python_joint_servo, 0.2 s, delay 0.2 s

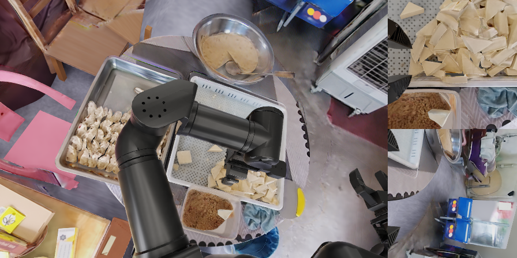R joints 0 -10 -28 -146 2 69 47, 474 -334 279, 93 26 -28, 27 -96 0, 94. L joints -94 36 -91 -122 86 84 -3, 333 80 129, 1 -11 -99, -100 -7 0, 39. Camera 67 346 913, 43 -12 -89, 28 -92 26
right.servo_j([-0.006, -0.171, -0.481, -2.556, 0.031, 1.206, 0.815])
right.gripper.move(0.094)
left.servo_j([-1.640, 0.630, -1.587, -2.133, 1.495, 1.463, -0.047])
left.gripper.move(0.039)

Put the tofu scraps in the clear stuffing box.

left.servo_j([-1.787, 0.696, -1.804, -2.114, 1.121, 1.270, -0.449])
left.gripper.move(0.040)
